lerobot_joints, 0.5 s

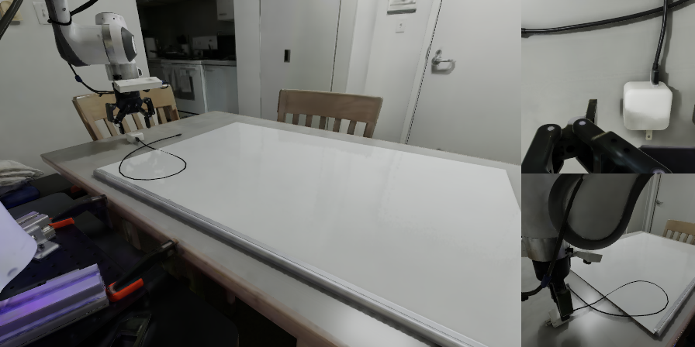R joints 23 43 22 -104 -24 142 -28, 468 445 37, 1 0 -100, -100 9 -1, 88. Camera 37 -432 297, 71 55 -44, 61 -80 -1
{"j1.pos": 23.0, "j2.pos": 43.2, "j3.pos": 21.6, "j4.pos": -103.6, "j5.pos": -24.3, "j6.pos": 142.5, "j7.pos": -27.5, "grip.pos": 100}

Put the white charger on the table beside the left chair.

{"j1.pos": 18.8, "j2.pos": 32.2, "j3.pos": 27.1, "j4.pos": -106.0, "j5.pos": -18.7, "j6.pos": 133.4, "j7.pos": -31.1, "grip.pos": 100}
